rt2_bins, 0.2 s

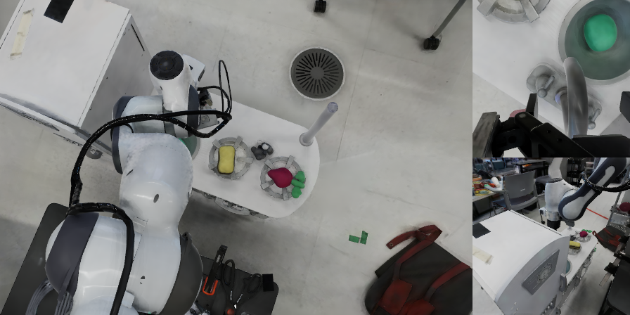R 682 122 149, 0 -1 -100, -63 78 -1, 84. Camera 425 -128 1302, 16 6 -99, 37 -93 0

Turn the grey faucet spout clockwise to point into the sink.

0 130 129 131 129 129 130 129
